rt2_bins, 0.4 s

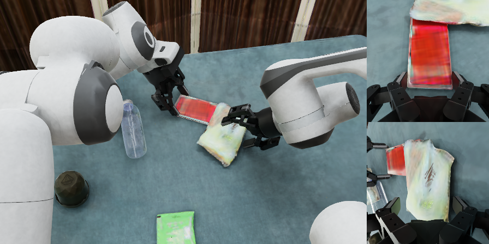R 494 -197 44, 36 59 -72, -37 -62 -69, 85. L 643 -73 21, -25 -45 -86, -87 49 0, 70. Camera -99 39 887, 61 -10 -79, -16 -99 0

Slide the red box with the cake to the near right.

0 128 128 128 128 128 129 0 139 146 129 140 118 128 102
